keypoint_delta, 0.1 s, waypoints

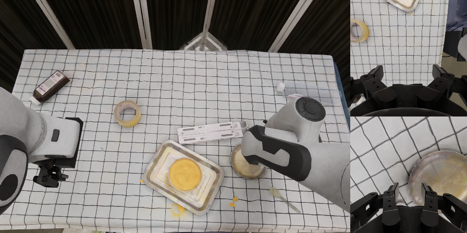R 321 812 205, 0 100 0, -50 0 -86, 40. L -255 556 104, 0 100 -2, -3 -2 -100, 85. Camera 858, 1 93 36, 100 -1 0

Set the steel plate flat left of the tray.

R499505501498501497503501504
